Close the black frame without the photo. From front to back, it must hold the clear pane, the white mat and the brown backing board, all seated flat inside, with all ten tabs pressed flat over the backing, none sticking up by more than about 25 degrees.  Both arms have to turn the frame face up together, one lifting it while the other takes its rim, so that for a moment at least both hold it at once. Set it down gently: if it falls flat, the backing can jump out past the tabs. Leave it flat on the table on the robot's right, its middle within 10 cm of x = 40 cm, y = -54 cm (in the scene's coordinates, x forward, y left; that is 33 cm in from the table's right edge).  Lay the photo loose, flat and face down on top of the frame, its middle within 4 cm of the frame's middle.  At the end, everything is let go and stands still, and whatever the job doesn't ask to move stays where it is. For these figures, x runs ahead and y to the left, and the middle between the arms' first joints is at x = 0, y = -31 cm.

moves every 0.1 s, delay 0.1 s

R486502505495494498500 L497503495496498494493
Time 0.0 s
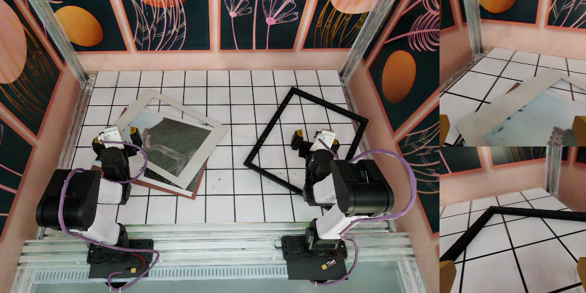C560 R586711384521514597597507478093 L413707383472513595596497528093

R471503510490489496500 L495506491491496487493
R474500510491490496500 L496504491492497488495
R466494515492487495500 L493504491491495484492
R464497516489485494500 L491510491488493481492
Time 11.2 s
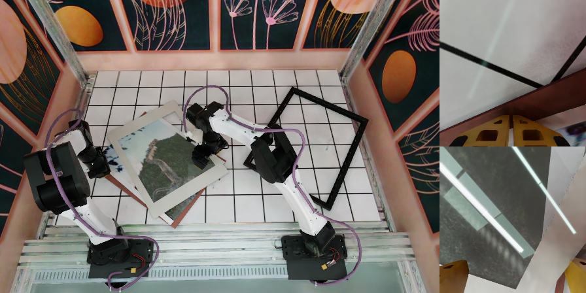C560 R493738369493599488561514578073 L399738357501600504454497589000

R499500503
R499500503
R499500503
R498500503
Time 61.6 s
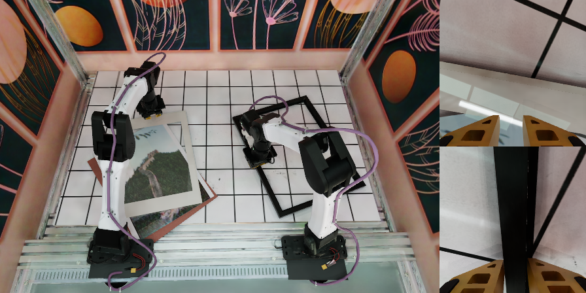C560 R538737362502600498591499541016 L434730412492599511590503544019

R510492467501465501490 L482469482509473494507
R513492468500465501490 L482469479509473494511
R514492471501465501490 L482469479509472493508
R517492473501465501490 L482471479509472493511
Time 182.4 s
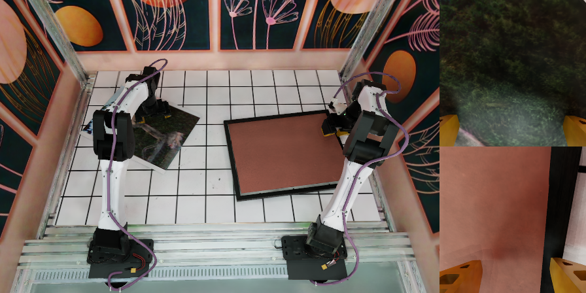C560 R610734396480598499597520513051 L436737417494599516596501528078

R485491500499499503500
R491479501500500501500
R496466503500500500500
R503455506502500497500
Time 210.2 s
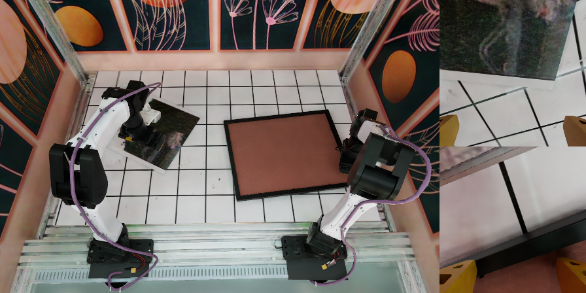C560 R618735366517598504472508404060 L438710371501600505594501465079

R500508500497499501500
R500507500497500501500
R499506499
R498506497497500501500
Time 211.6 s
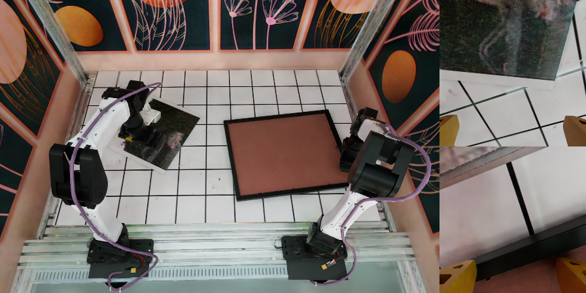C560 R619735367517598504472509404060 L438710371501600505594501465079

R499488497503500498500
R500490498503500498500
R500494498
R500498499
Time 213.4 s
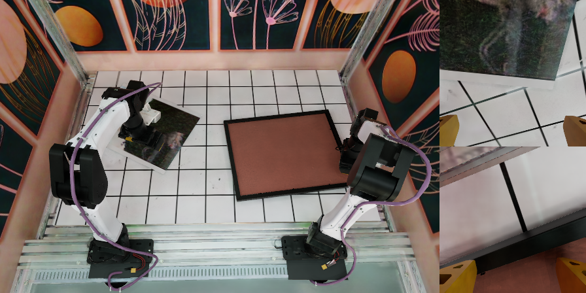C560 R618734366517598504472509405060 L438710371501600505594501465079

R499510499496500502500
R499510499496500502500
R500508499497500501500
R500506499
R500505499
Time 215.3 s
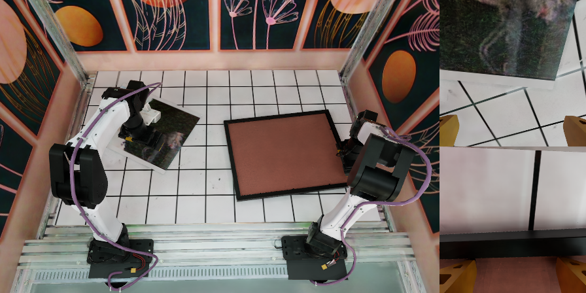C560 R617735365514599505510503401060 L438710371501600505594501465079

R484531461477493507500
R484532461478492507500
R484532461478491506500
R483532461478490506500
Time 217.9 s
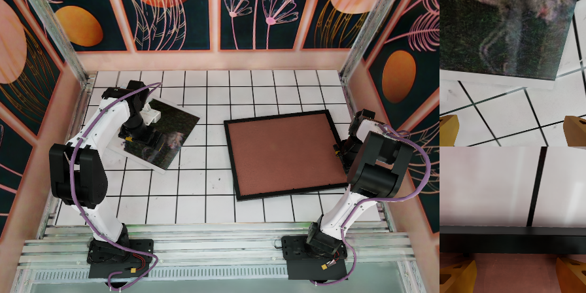C560 R616736364513599499518496402060 L438710371501600505594501465079

R500453504503505496500
R491461494499497498500
R484472486496489500500
R480482481494481501500
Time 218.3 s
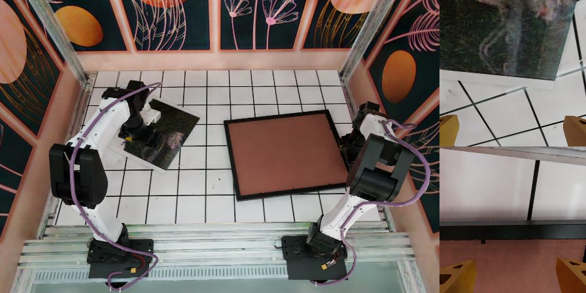C560 R615727365515599499517497402060 L438710371501600505594501465079

R479487481494476501500
R478491479494472502500
R477494478494471502500
R477494478494470503500
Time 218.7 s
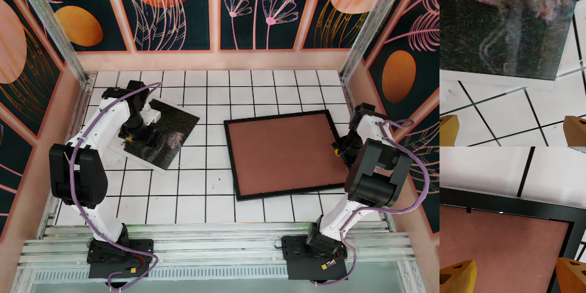C560 R610726359513599495541490409060 L438710371501600505594501465079

R476494480495469503500
R476494480495469504500
R476494480495469505500
R476495480495469505500
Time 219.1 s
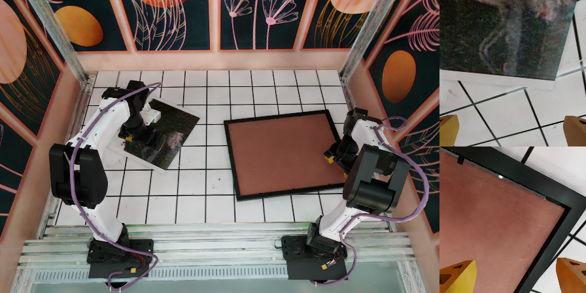C560 R605726354512599492562486422060 L438710371501600505594501465079

R475496480496469506500
R474496480496469506500
R474496480496470507500
R475496481496470507500
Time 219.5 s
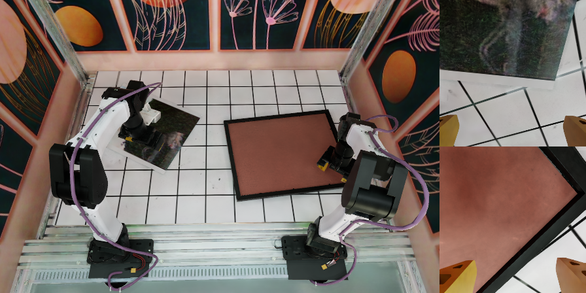C560 R600727349511599490581485443060 L438710371501600505594501465079

R476497481496472507500
R480496485497478506500
R484499488498483505500
R487501490499487504500
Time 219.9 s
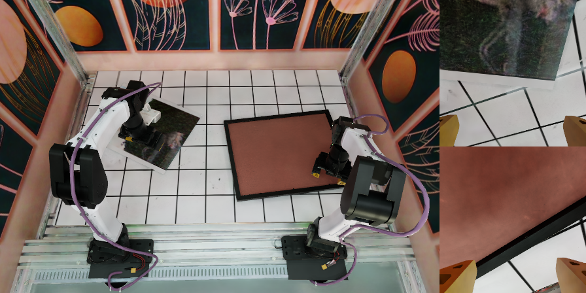C560 R596727346509599487592487462060 L438710371501600505594501465079

R488503490500490504500
R490503494501492503500
R492503499503495503500
R493504503504496502500
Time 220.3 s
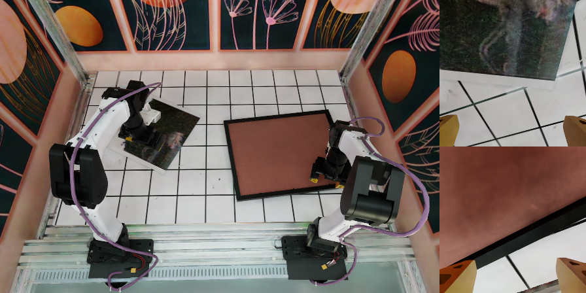C560 R594730343508598483594487468060 L438710371501600505594501465079

R494505504505497502500
R494503504504497502500
R494501504504497502500
R494500505504497502500
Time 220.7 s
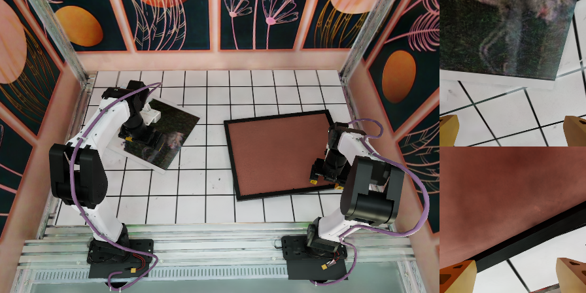C560 R594731343508598484594487469060 L438710371501600505594501465079

R494500504504497502500
R494500503503497502500
R493500502503497502500
R494499503503497502500
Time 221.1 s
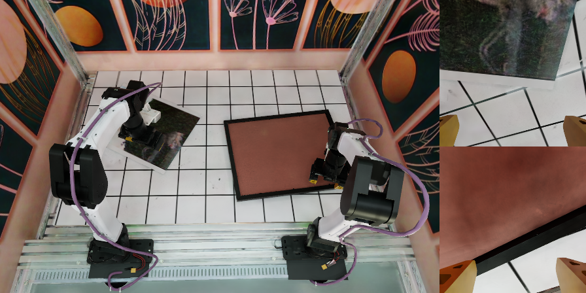C560 R594732343508599485594488470060 L438710371501600505594501465079

R496498503503498501500
R499497503
R500498501
hold
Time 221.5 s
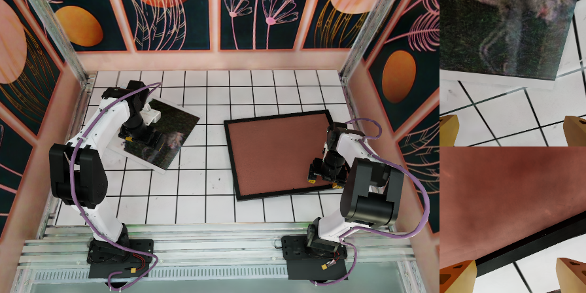C560 R593731344507599488595489471060 L438710371501600505594501465079

hold
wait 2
R501503502498500501500
R501506503497500501500
R501509504496500501500
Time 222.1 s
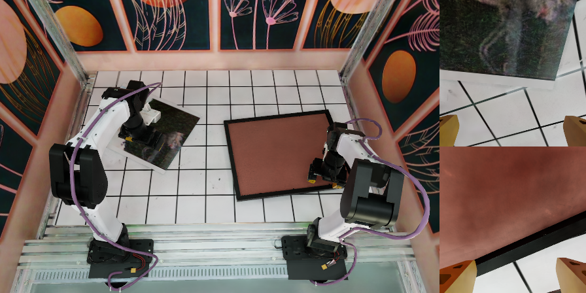C560 R593731344507599488595490471060 L438710371501600505594501465079

R502511505495501502500
R502510506495501502500
R502509507496501502500
R501508508497500501500
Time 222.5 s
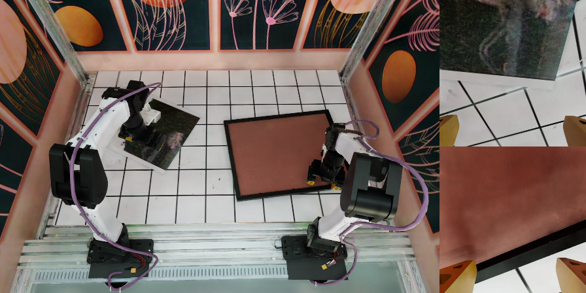C560 R592734343505598482595490472060 L438710371501600505594501465079

R502506508
R502504507
R502503507
R502503507
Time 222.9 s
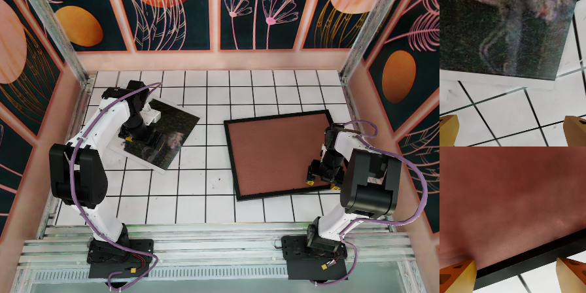C560 R592735343505598482596490472060 L438710371501600505594501465079

R502503507
R502503507
R502503505
R501503504
R501503503
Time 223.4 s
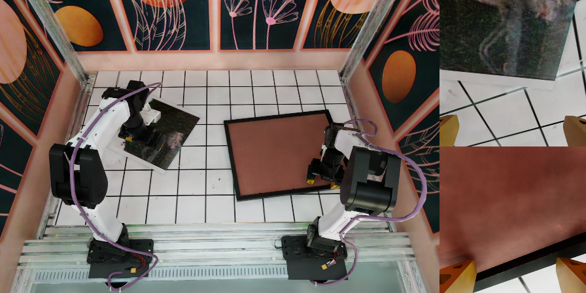C560 R593735344505598480596490472060 L438710371501600505594501465079

R501503503
R501503503
R501503503
R500503503500495501500
R499504504500489502500
R499505504500483503500
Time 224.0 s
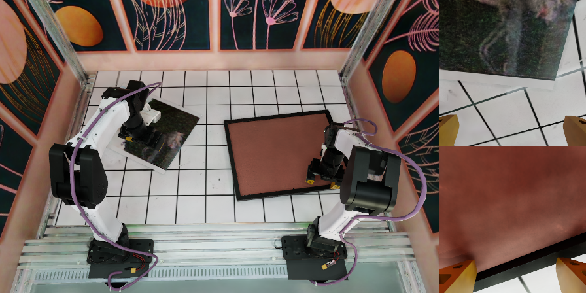C560 R593735344505598480596490475060 L438710371501600505594501465079

R498506504500480503500
R497507505500478503500
R496507505500477503500
R495508505501476504500
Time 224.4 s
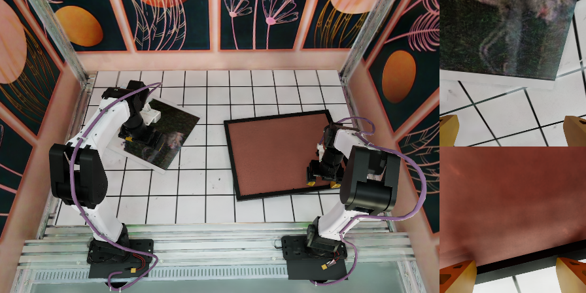C560 R592735344506598480599492492060 L438710371501600505594501465079

R495509504500476504500
R495510503500480504500
R495511501500487505500
R494512497499493506500
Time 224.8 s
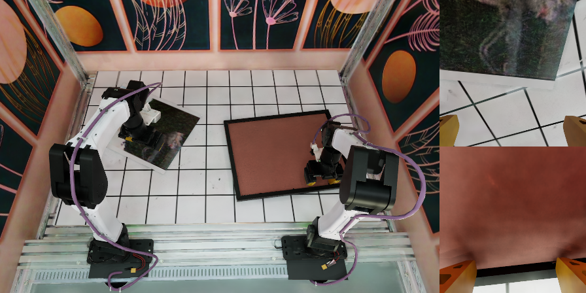C560 R592736347508598483599494510060 L438710371501600505594501465079

R492513495498496508500
R491515493497497510500
R489517493496499512500
R488517493496498511500
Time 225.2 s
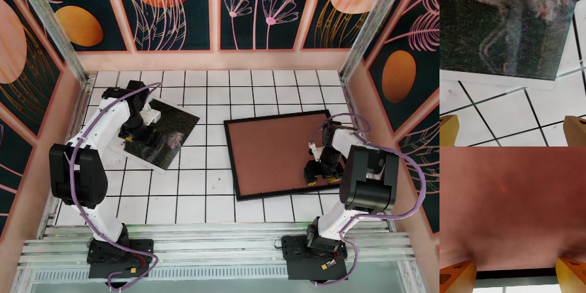C560 R592736348505599484599498515060 L438710371501600505594501465079

R489517493496497510500
R489516492496497509500
R489517492496495509500
R488517493496494509500
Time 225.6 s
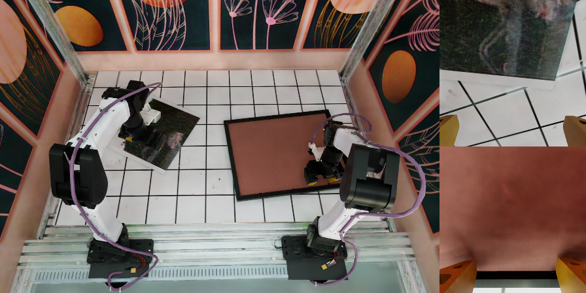C560 R592736348503598483599500517060 L438710371501600505594501465079

R488517493496494510500
R488517493496495509500
R488517493496496509500
R496495499498500503500
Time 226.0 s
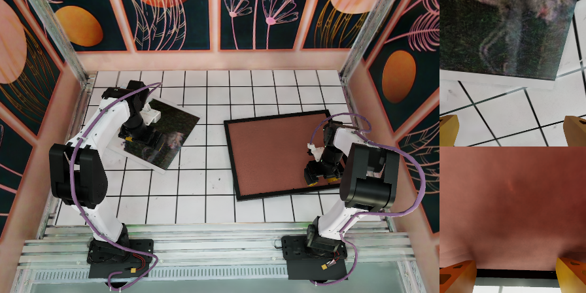C560 R592736347503598482598500521060 L438710371501600505594501465079

R504473503501504497500
R501464504501506498500
R498457499500507499500
R488467486498500501500
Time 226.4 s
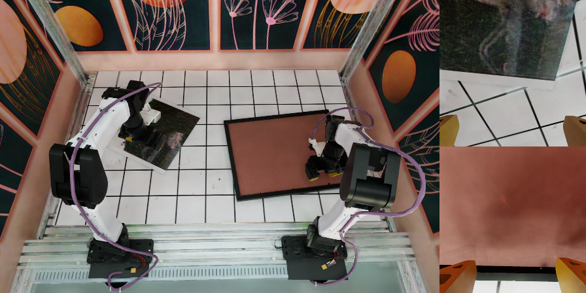C560 R593730352504599486598499519060 L438710371501600505594501465079

R478478477497493503500
R469488473498485504500
R466496471498480506500
R475499474497485505500
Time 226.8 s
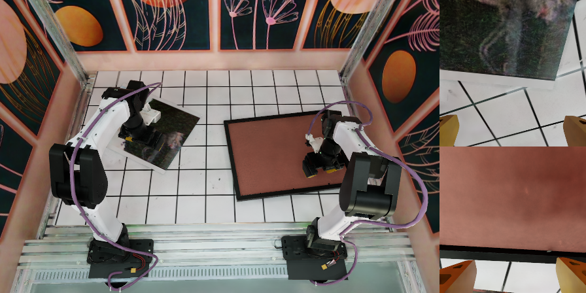C560 R585726350504599488595500530060 L438710371501600505594501465079

R479500478498486504500
R480500481499486504500
R480501481500486504500
R483502485501488503500
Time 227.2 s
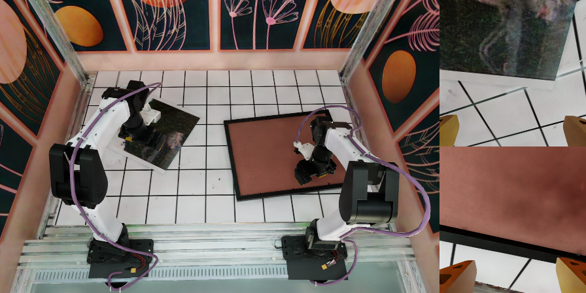C560 R579727345502599487589504544060 L438710371501600505594501465079

R488505489502491503500
R491506491502493502500
R494504493502496502500
R496503495502498502500
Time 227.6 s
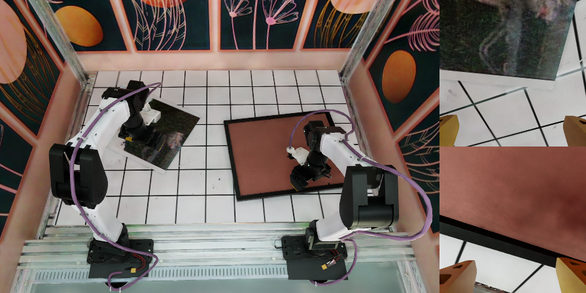C560 R576729344502599487586505551060 L438710371501600505594501465079

R497504496
R498506495
R498507494
R498505494
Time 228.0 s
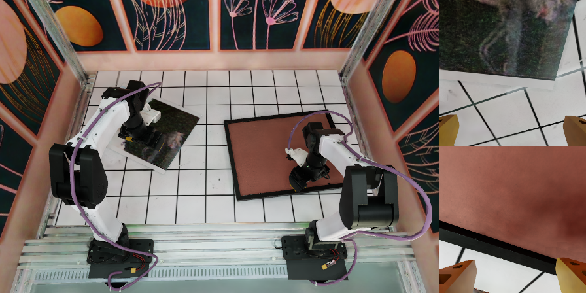C560 R576731344501599489585505552060 L438710371501600505594501465079

R498503494
R498501494
R498501493
R498500493
